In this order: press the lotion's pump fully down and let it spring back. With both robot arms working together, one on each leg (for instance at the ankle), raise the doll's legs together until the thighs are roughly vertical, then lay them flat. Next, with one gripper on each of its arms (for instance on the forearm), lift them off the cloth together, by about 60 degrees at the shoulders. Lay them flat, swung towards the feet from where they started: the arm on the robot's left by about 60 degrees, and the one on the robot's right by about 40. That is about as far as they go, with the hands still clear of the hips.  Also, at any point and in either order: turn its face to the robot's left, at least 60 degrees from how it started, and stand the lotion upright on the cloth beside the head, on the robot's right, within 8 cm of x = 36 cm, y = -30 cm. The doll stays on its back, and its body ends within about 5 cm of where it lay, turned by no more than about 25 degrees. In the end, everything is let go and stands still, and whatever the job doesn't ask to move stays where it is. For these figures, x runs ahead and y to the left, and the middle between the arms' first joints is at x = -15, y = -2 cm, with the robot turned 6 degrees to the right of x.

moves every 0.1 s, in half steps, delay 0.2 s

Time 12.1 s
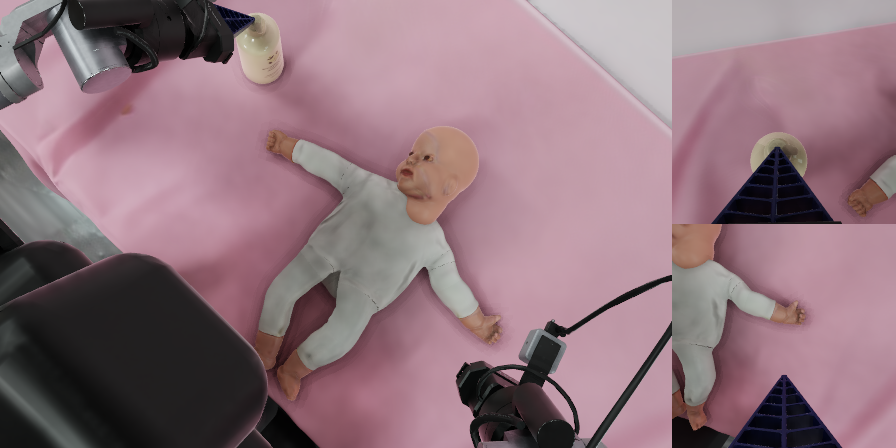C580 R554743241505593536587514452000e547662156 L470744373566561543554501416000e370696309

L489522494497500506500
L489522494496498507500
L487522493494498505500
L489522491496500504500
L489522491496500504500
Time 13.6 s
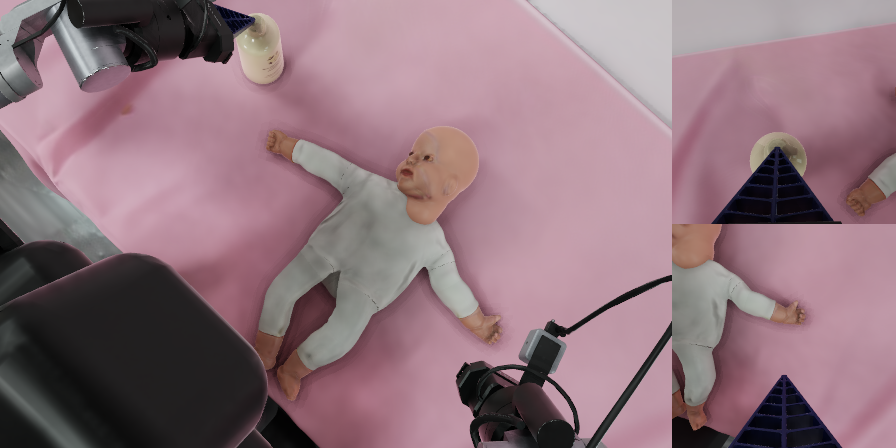C580 R554743241505593536587514452000e547662156 L471744373567562542554500416000e370695309

L489522491497498506500
L489522491494500505500
L489522491494500505500
L489522494497500506500
L489522494497500506500
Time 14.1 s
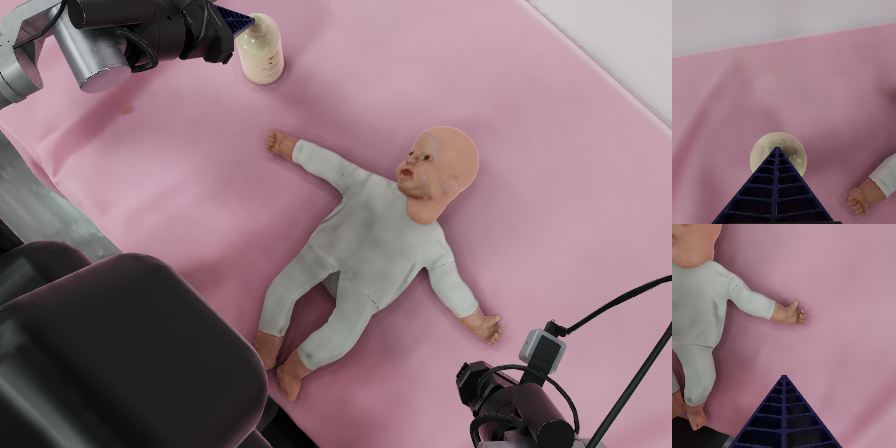C580 R554743241505593536587514452000e547662156 L471744373566562542554500416000e370696309

L490522493496500504500
L490522493496498504500
L489522491494498505500
L489522491494500505500
L487522493494500505500
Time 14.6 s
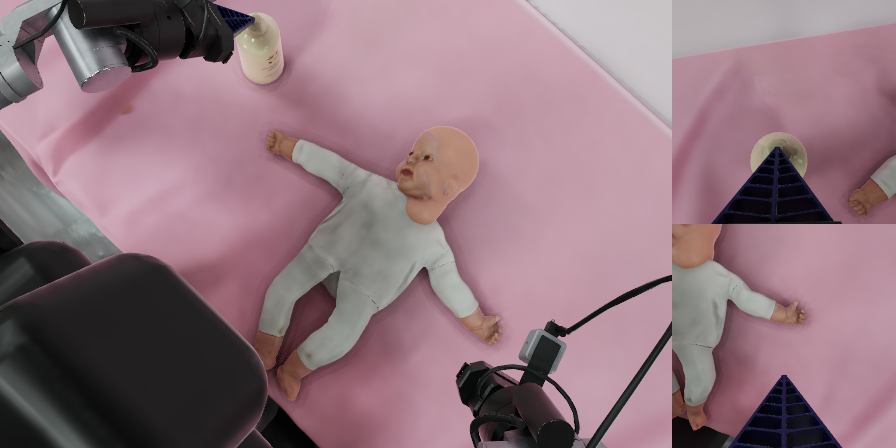C580 R554743241505593536587514452000e547662156 L470744374566561543554501416000e370696309

L489522494497500506500
L489522494497500506500
L489522494496500504500
L489522491496498504500
L487522493496498507500
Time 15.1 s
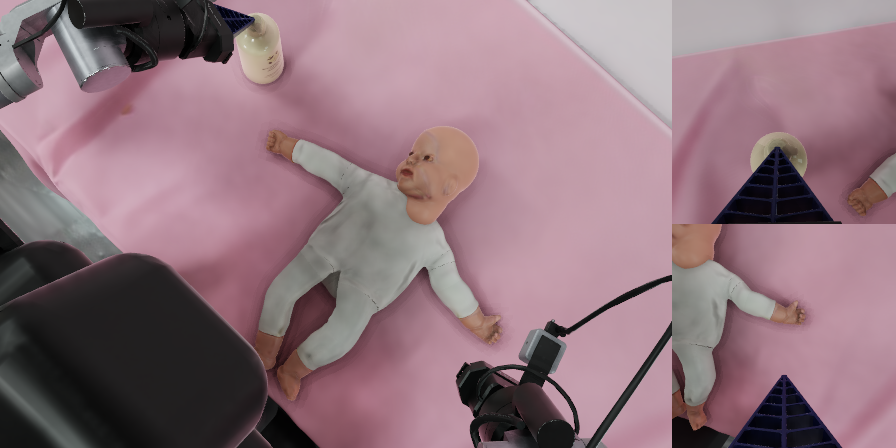C580 R554743241505593536587514452000e547662156 L470744373566562543554501416000e370695309

L489522491494500505500
L487522493494500505500
L489522494496500504500
L489522494497500506500
L489522494497498506500
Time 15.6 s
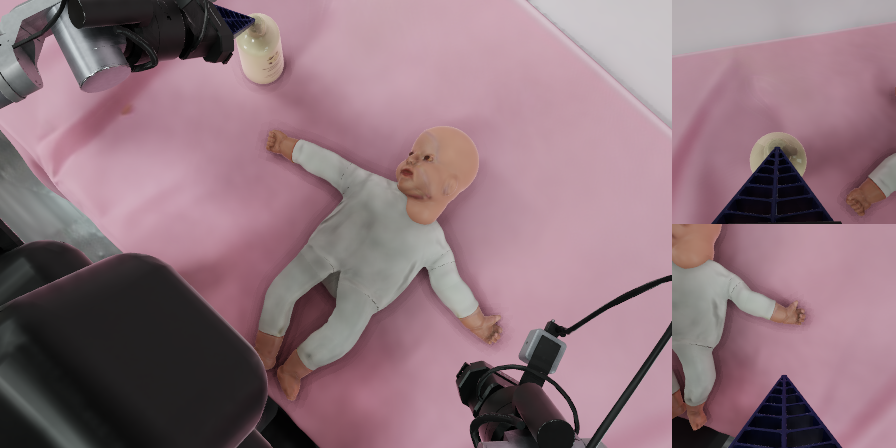C580 R554743241505593536587514452000e547662156 L471744373566562542554500416000e370695309

L487522493494498505500
L489522491494500505500
L487522493496500507500
L489522494497500506500
L489522494497500506500
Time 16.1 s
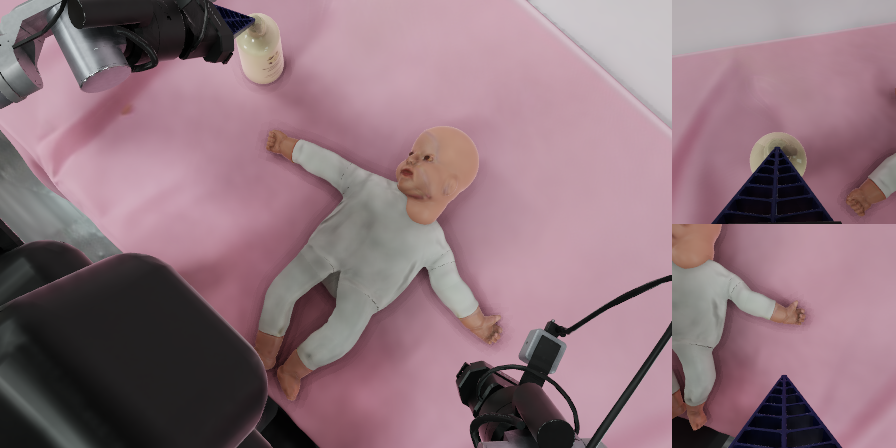C580 R554743241505593536587514452000e547662156 L471744373566562542554500416000e370695309

L487522493496500504500
L492506497496498504500
L496488501494498505500
L499478501
L499474501
L499476501
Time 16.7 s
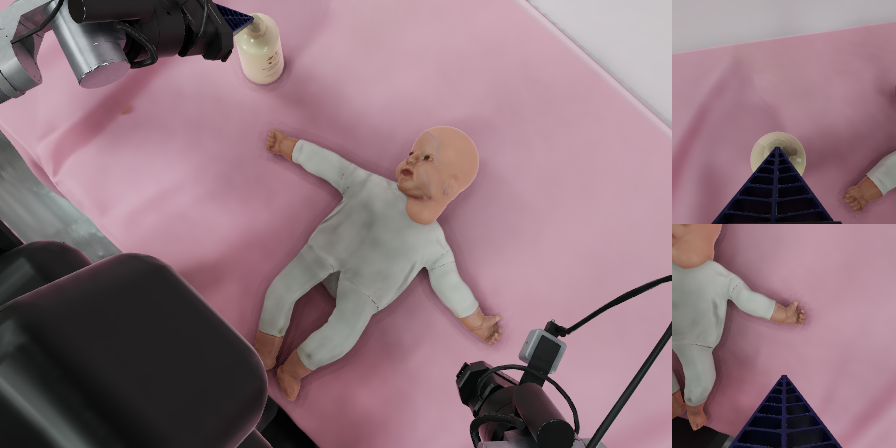C580 R554743241505593536587514452000e547662156 L470742373565564542554499416000e370694310

L500476503
L500486500
L500494500
hold
hold
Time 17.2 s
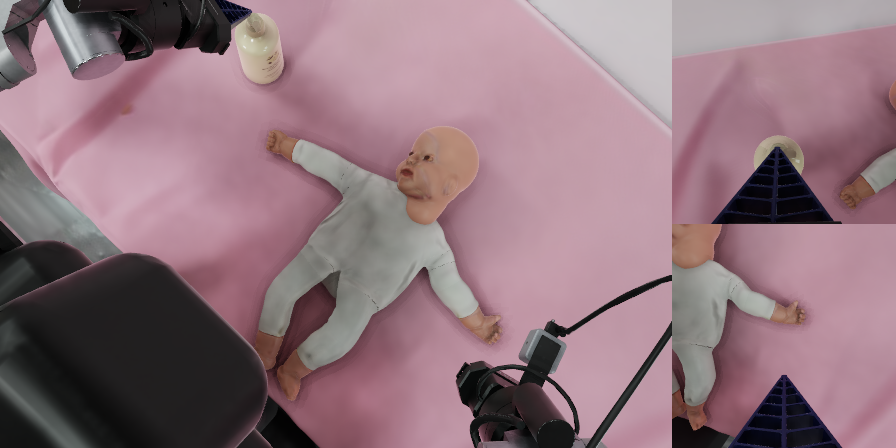C580 R554743241505593536587514452000e547662156 L470738373565564541554499416000e369692312

L499500501501500501540
L500500500501500501540
L501500499500500500540
L500500500500500500540
L500502500500500500540
L500502500500500500540
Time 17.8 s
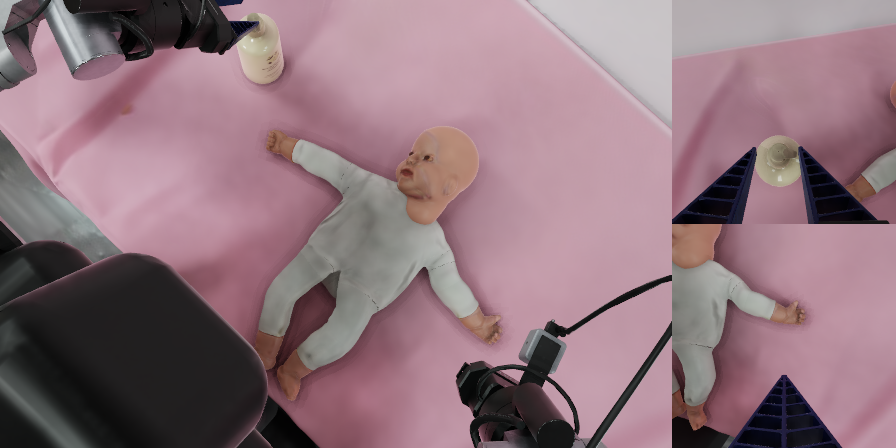C580 R554743241505593536587514452000e547662156 L470737373564564542554500416050e369692312

L500500500500500500530
L500500500500500500516
L500500500500500500505
hold
hold
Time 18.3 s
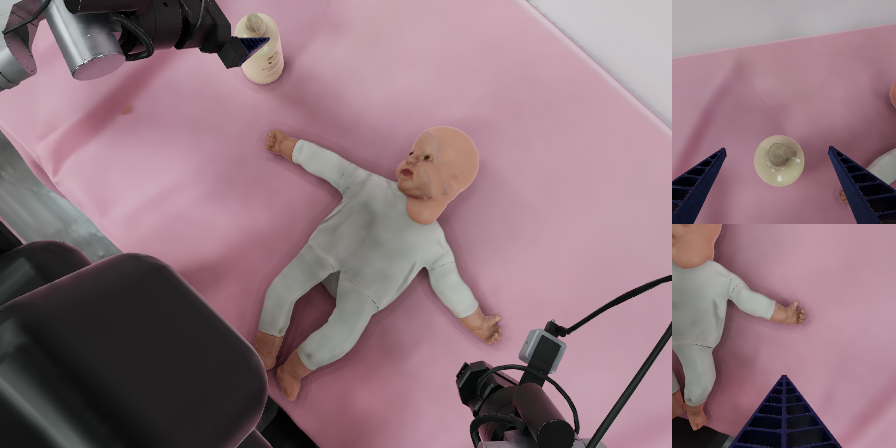C580 R554743241505593536587514452000e547662156 L470738373564564542554500416102e369692311

hold
L493518496503502497500
L485534492504502493500
L472560485505502490500
L469570482506502489500
L472580485503502489500
L482580490505502487500
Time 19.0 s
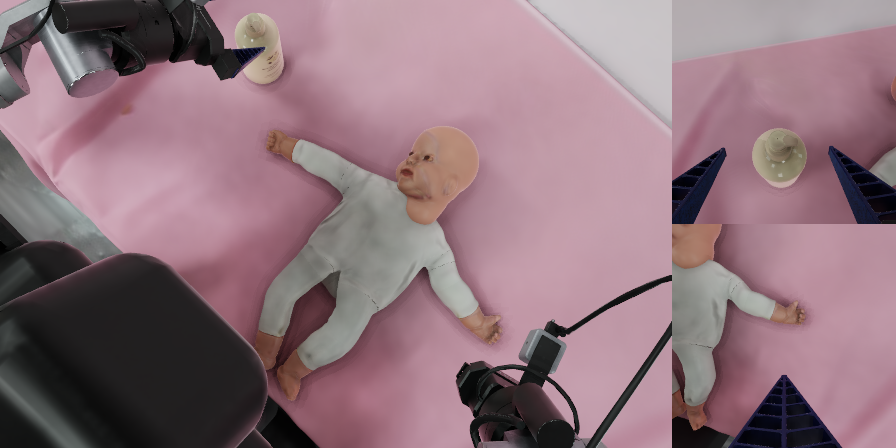C580 R554743241505593536587514452000e547662156 L467745372569558543552501415103e366695306

L503564506503500494500
L524550513
L535522519
L526520514
L518512510
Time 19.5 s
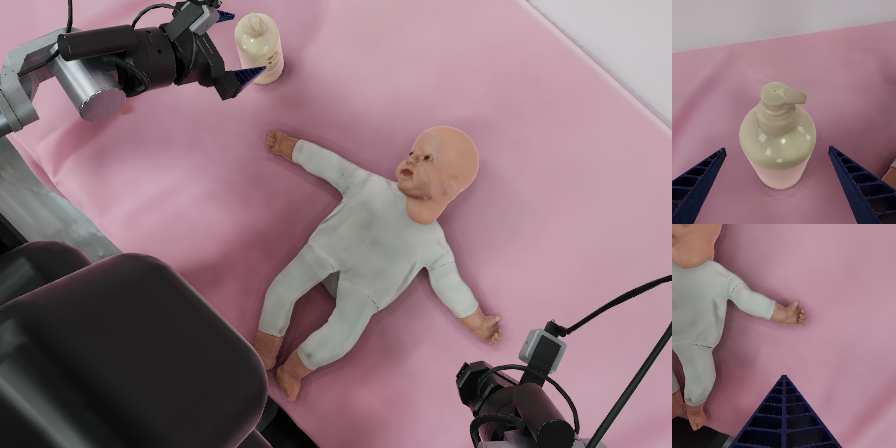C580 R554743241505593536587514452000e547662156 L468760372573552544551500414103e368699302

L513508507
L507504504
hold
hold
hold
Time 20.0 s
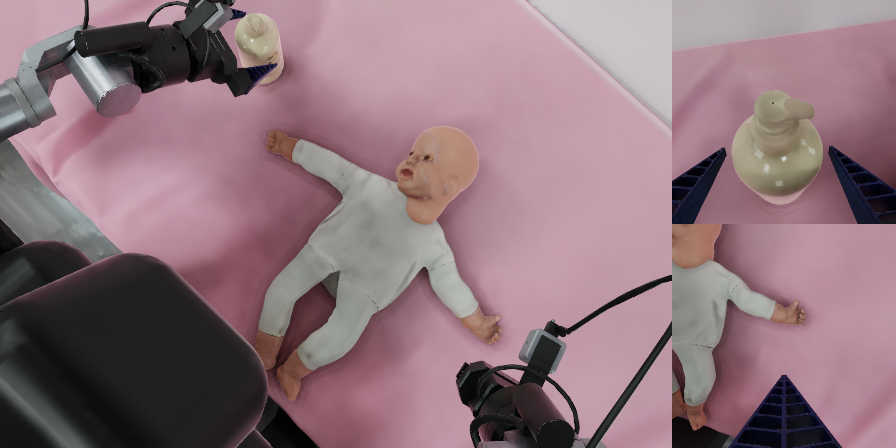C580 R554743241505593536587514452000e547662156 L471762374573552544551500414103e372701305

L500500500500500500460
L500500500500500500460
L500500500500500500460
L500500500500500500460
L500500500500500500460
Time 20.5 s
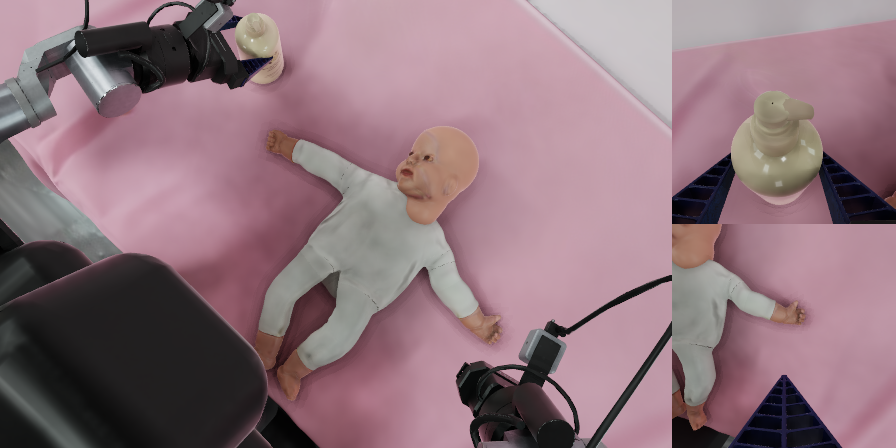C580 R554743241505593536587514452000e547662156 L471762374573552544551500414073e372701305

L500500500500500500460
L500480500
L500460500
L511424495501502499490
L523402489503504497490
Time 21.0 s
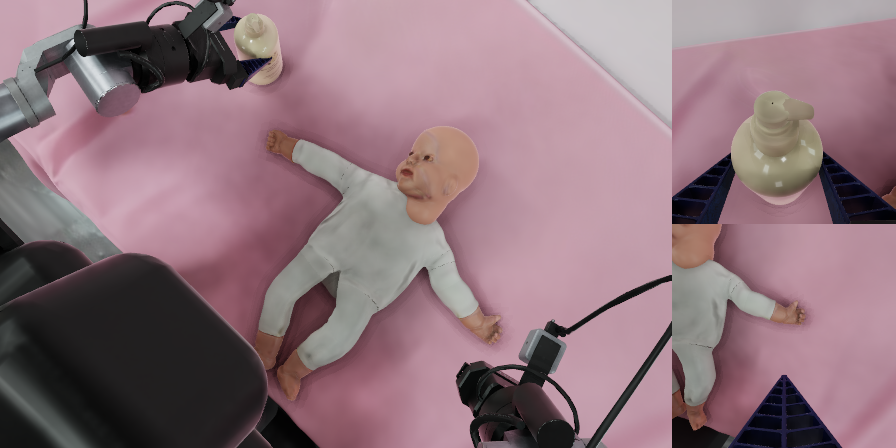C580 R554743241505593536587514452000e547662156 L471761374573553543551500414073e372701305

L552404465504512496490
L574418447503516497490
L590426435501518499490
L595430429503520497490
L594434428502522496490
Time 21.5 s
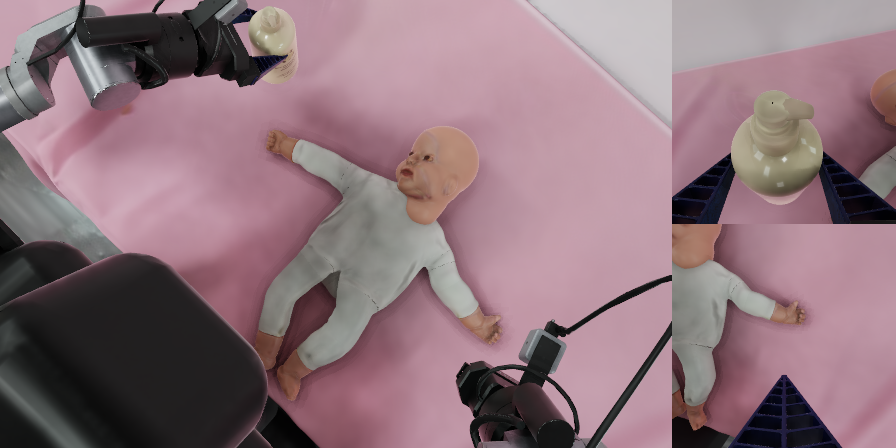C580 R554743241505593536587514452000e547662156 L481743365576554537545500410073e373700306

L593436429502520496490
L594438428503520497490e570518528
L597440425503520497490
L597454425502520496490
L600468422502522496490
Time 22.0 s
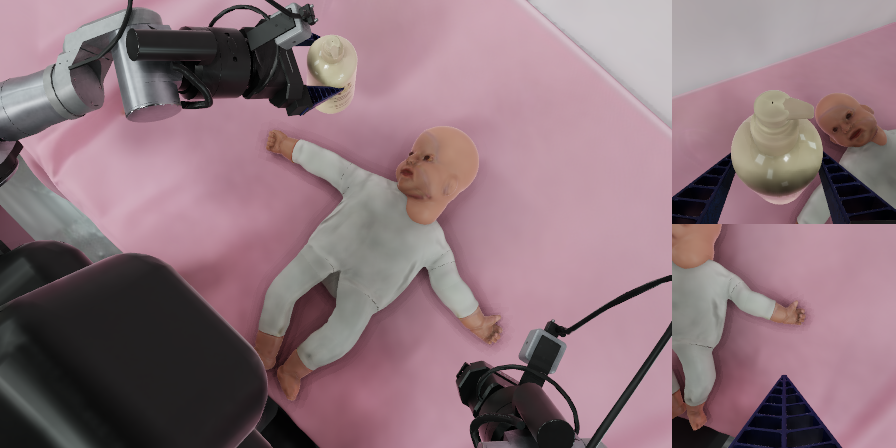C580 R554743241505593536587514452000e547662156 L504729347581553524528500404073e387704313

L597486422500522500490
L598490424501520499490
L598492424501520499490
L599494421501522499490
L598492424501520499490
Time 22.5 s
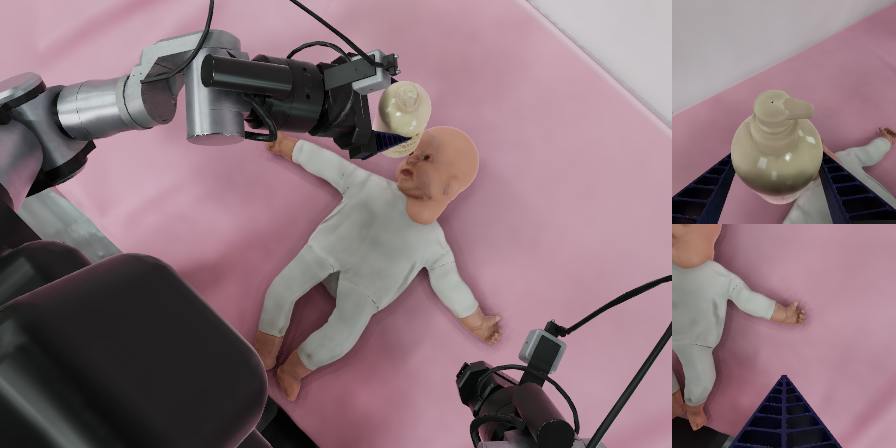C580 R554743241505593536587514452000e547662156 L529725327585553508510500401073e409706316

L598492424500520497490
L598492424500520497490
L598496424501520499490
L591522431501520499490
L583548436499516499490
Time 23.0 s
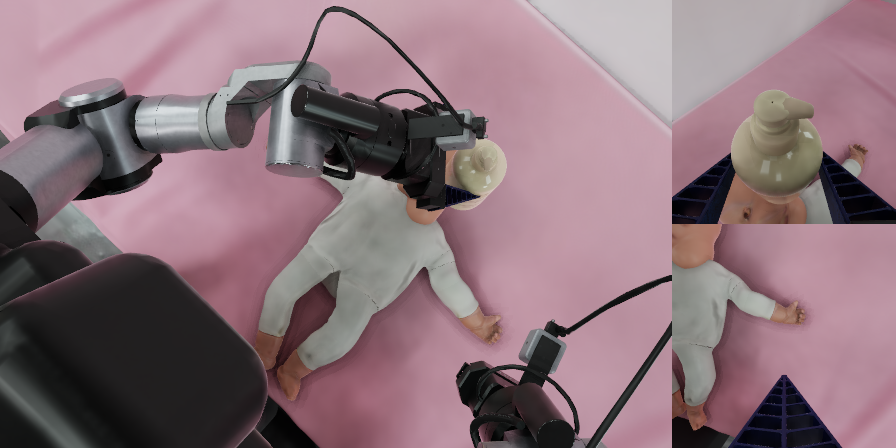C580 R554743241505593536587514452000e547662156 L554725307585553493491500400073e432704313

L558586456499510501490
L545602466500508500490
L526608487
L514598492500502500490e522494485
L506578500e516490496
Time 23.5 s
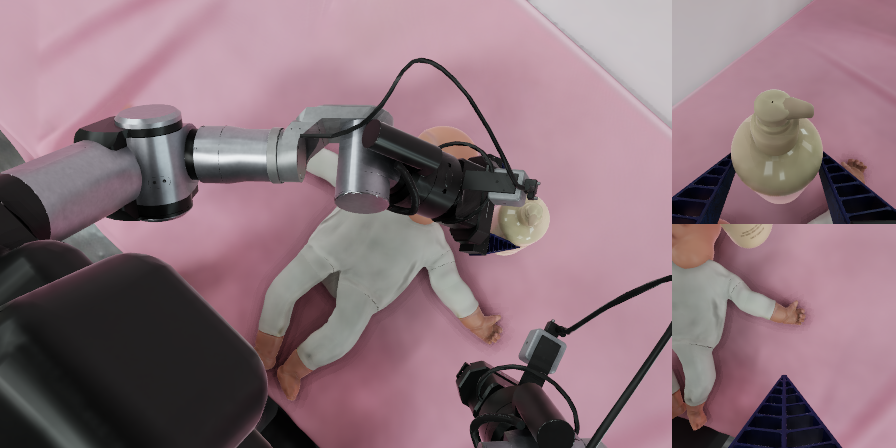C580 R554743241505593536587514452000e547662156 L570744293583552482479500402073e446703305

L501564507
L503542506
L503526500
L504512502
L504506502
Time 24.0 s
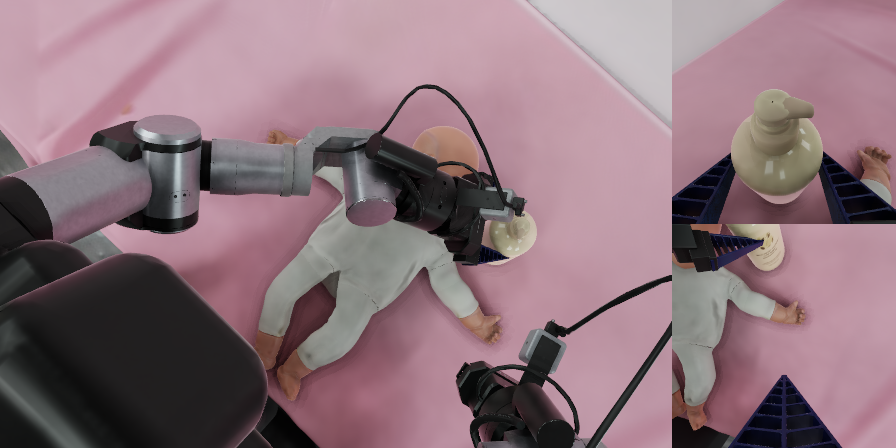C580 R554743241505593536587514452000e547662156 L571761293583553481478500402073e450702302

L501506501e505490509
L499504501e502490511
L496506501
L496504501
L497504503
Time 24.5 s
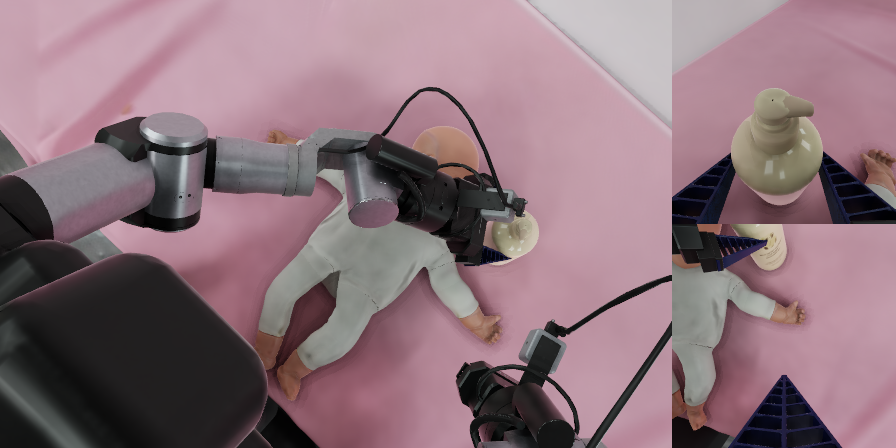C580 R554743241505593536587514452000e547662156 L572762293584551482478500402073e452701302

L497504503
L497504503
L497504503
L497504503
R500500500500500500540 L499504501500500500518
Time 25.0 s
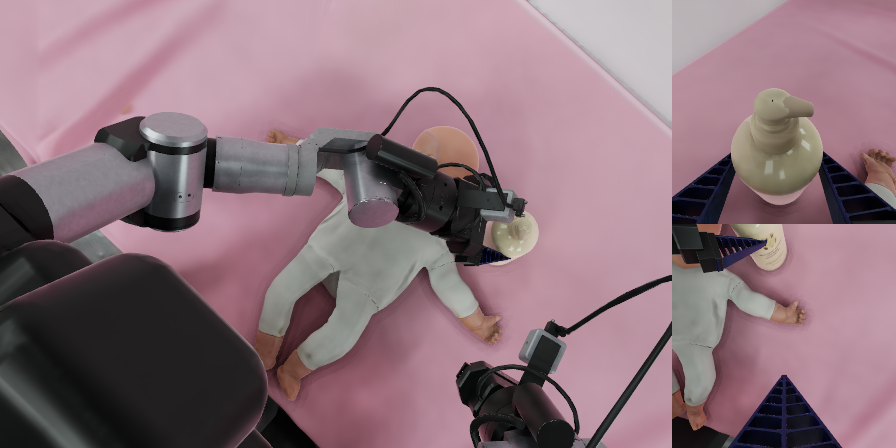C580 R554743241505593536587514452000e547662156 L572762293584552482478500402073e452701302

R500500500500500500540 L499504501500500500518
R500500500500500500540 L499502501500500500516
R500500500500500500527 L501494499
R500500500500500500514 L501494499
R500500500500500500505
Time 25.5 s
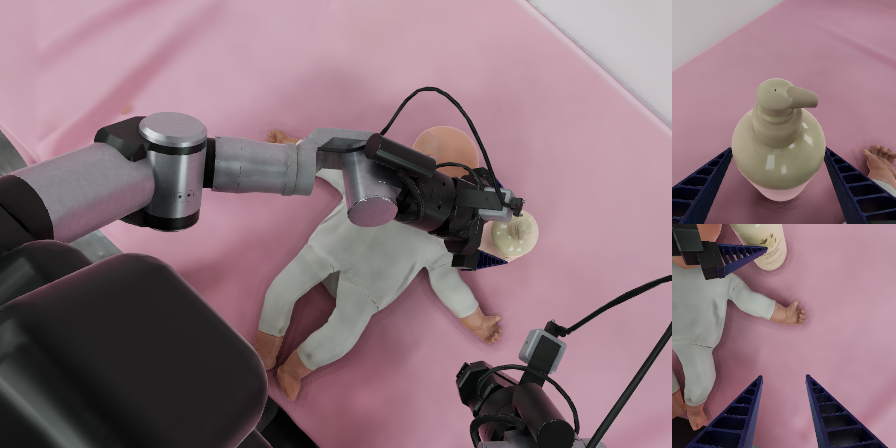C580 R554743241505593536587514452049e547662156 L571763293583552482478500402090e451701302

hold
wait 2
R489504500498502504500 L484484504497496503500
R477510499497504506500 L469466508494494505500
R460516499495504510500 L447444506491494508500
R450518500494504514500 L432428506488490511500
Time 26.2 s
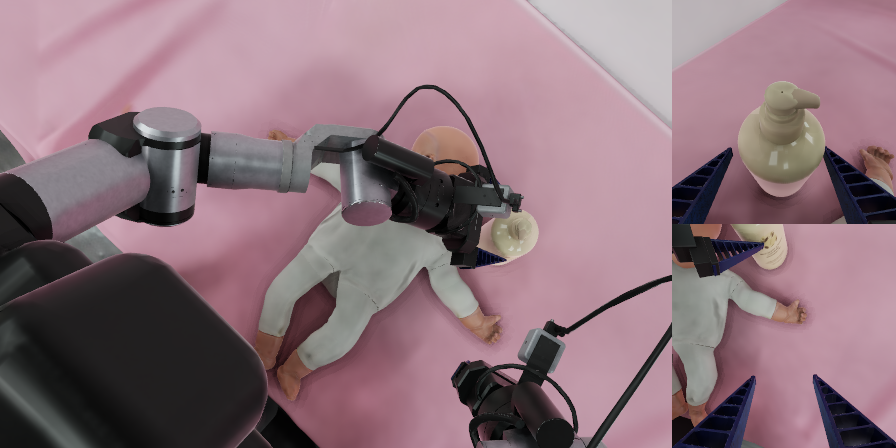C580 R553744241504594535586515451058e547663156 L569761294583553483481498402090e448702304

R442520500492506515500 L409432506484484515500
R438522501492506515500 L393444497478478521500
R436524502492504515500 L384476488475474526500
R438524501492504515500 L385498482474474528500
R438522501494506517500 L383516481471472530500
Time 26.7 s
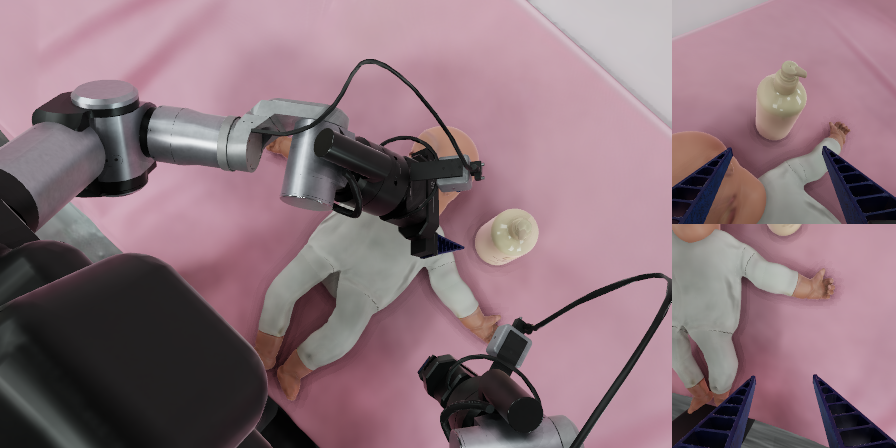C580 R540749241494595530581522445058e548670160 L546748296576564487499481402090e430705314

R438522501494506517500 L385518482469470529500
R439524500491506517500 L386520481472472529500
R439524500491504517500 L386522481472472529500
R441524501492506515500 L391522471471470530500
R441524498492508515500e483546514 L392526464471470530500
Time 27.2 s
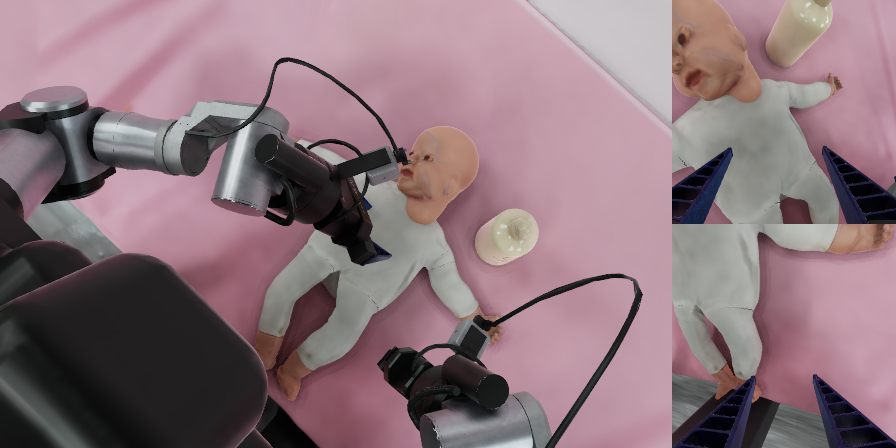C580 R523755242481595524573530439058e547680164 L516752291559579485532460414090e414709313

R441524498491506517500e480546514 L400526449471472530500
R441524498491506517500 L404530439471470530500
R439524500491506517500 L412528427471470530500
R439524500491506517500 L415530421471472530500
R449522498493506513500 L427526428474476528500
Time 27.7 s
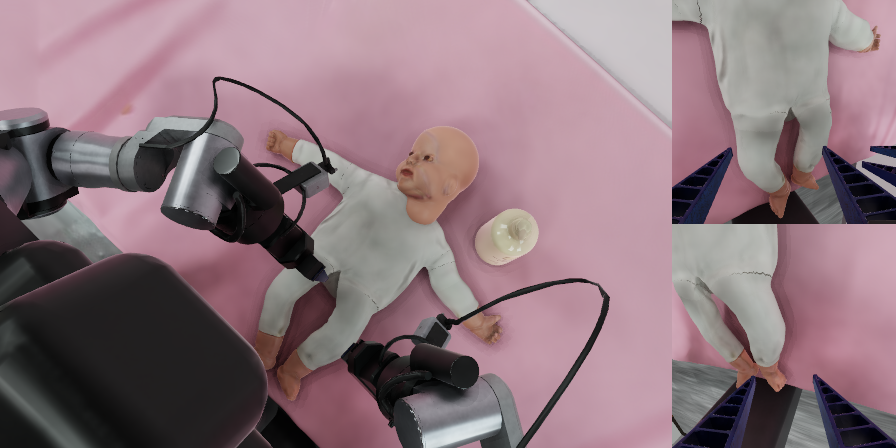C580 R508760242468593519565536433058e543690168 L489759280540589477566454440090e401713307

R456520497494506511500 L435522437478478523500
R466516496495504510500 L455514455484484515500
R477512496496504507500 L467512468488490511500
R490506498 L485506484494494505500
R496504498 L496500493e498496507
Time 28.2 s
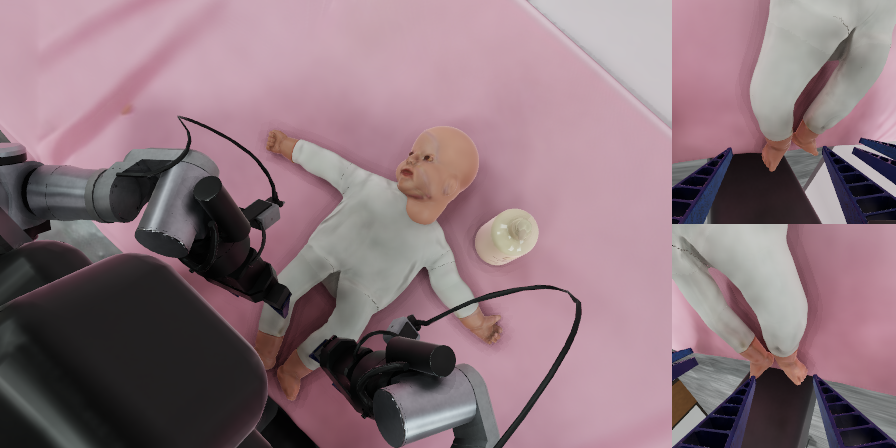C580 R496764242459590516558539429058e539696170 L473765265528590466584460463090e393716298

Le501496510
hold
hold
hold
hold
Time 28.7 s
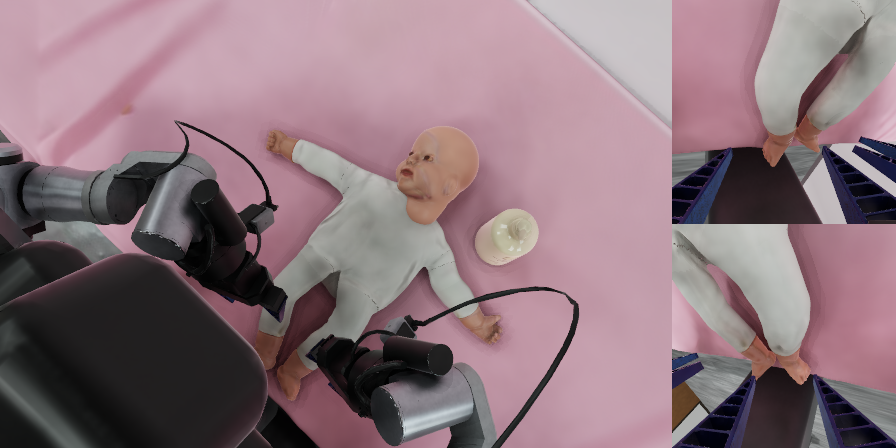C580 R495765242458590516557539428058e539697171 L472765264527590465585461465090e391716297

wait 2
R496514501 L504512493500502500468
R491526503 L509526489499502501468
R481540504500498500500 L512542483499502501480
R477548508 L515550481
R476546506 L511546479
R481540504 L508540482
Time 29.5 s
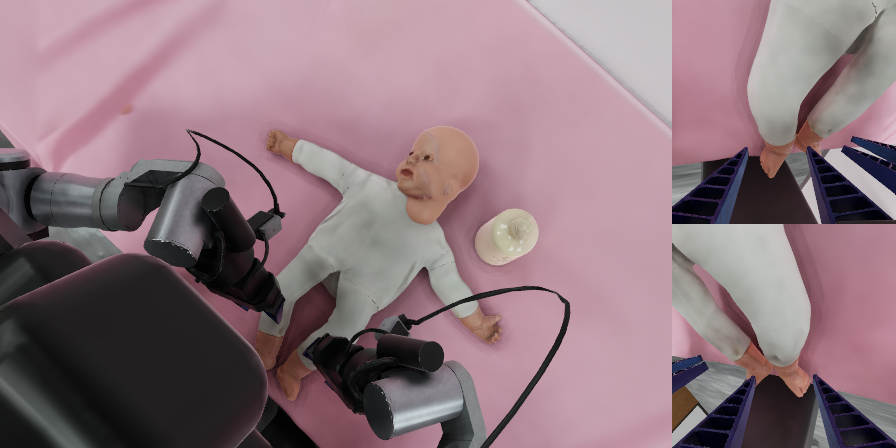C580 R493771243459590516557539428058e536700172 L474771261527590465585461464059e393717296

R486530502 L505532487
R489522502 L503526489
R493516504 L503518492
R494510503 L502512493
R499504501 L500508497
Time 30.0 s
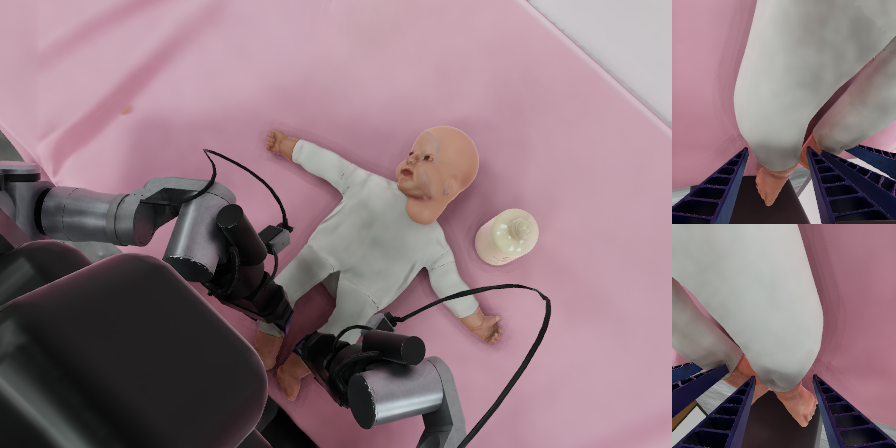C580 R489780244459590515557539428058e533704174 L477779258526590465585461464059e395718293

L499504499
hold
hold
hold
R500500500500500500460 L499500499500500500460
R500500500500500500460 L500500500500500500460
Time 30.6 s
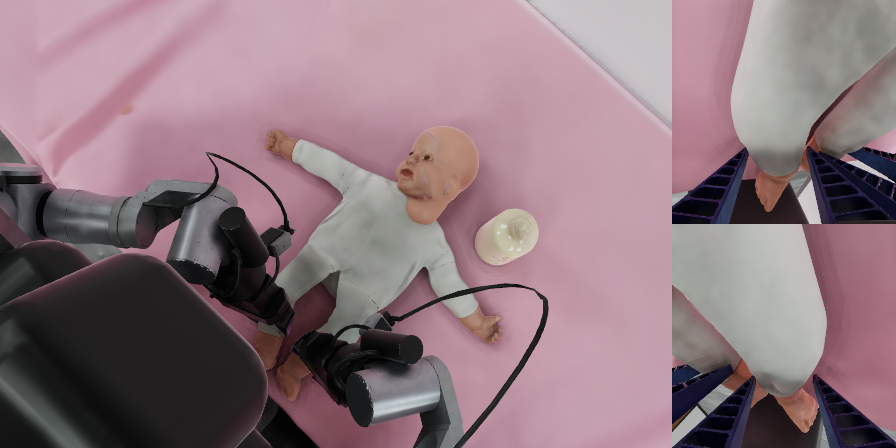C580 R489781244459590515557539428058e532705174 L477780257526590465585461464059e395719292

R500500500500500500460 L500500500500500500460
R500500500500500500460 L500500500500500500460
R500500500500500500460 L500500500500500500460
R500500500500500500460 L500500500500500500460
R499490499499500501490 L499490499497500500490
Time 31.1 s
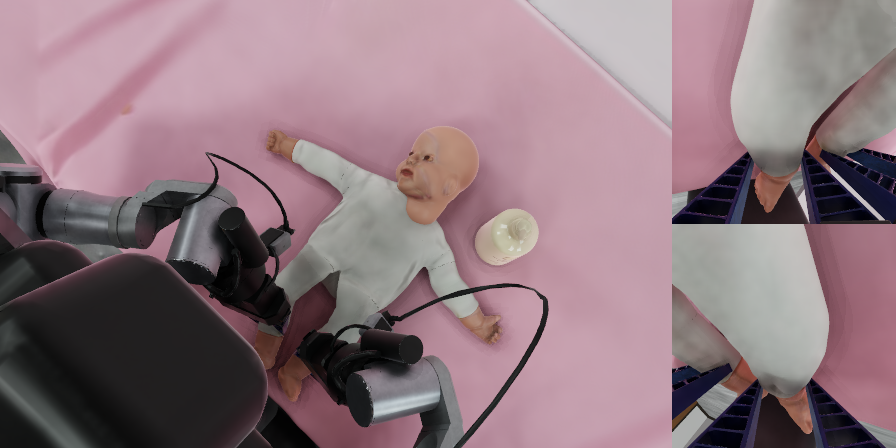C580 R489781244459590516557539428042e532705174 L477780257526590465585461464045e395719292

R497480497497500503490 L499480496496500501490
R499462499496498504490 L499462499493500504490
R500448503494498505490 L501448501493500507490
R505440511494500508490 L507440510491500505490
R511438517494500508490 L512438513491500503490
R518440525494500505490 L519440523493500504490
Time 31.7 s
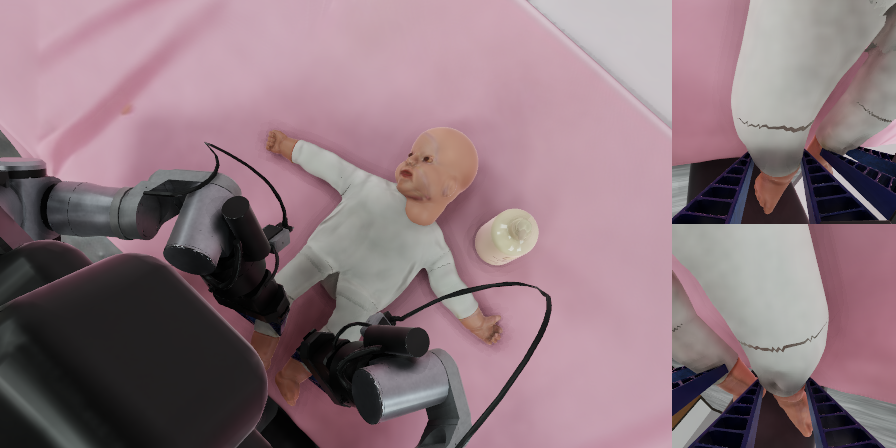C580 R488773243455589510556537426042e535703176 L476772257522589459587463467045e398718295

R525442532496500504490 L523442528491500505490
R529448539494500505490 L527448535491500505490e542472562
R533454543494502505490 L531454539490498504490e539464570
R535464546496502504490 L530464543494500503490
R535472544496502504490 L531470542494500503490
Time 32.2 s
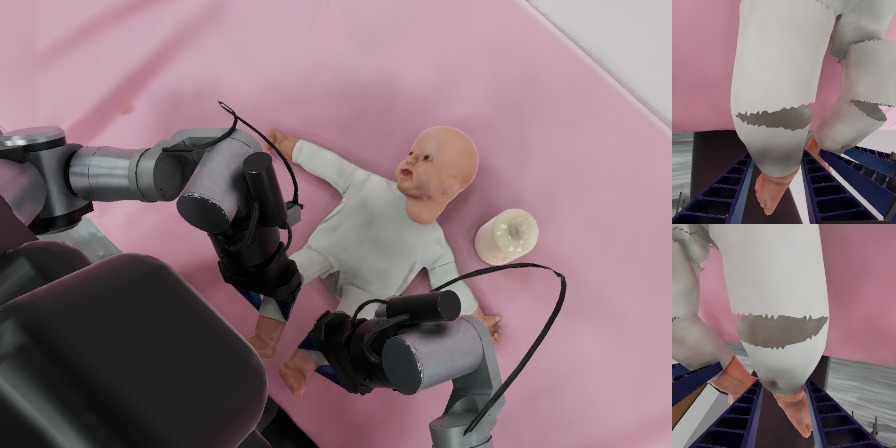C580 R492759248448585503554535423041e541700185 L480758263517586451589465470045e407715304

R530482535496502504490 L524482535494500503490e527468543
R525490526e522476529 L520488527496498501490e516466543
R514496515e517478515 L512496519
R508500506 L505500509
R504502502 L503500503
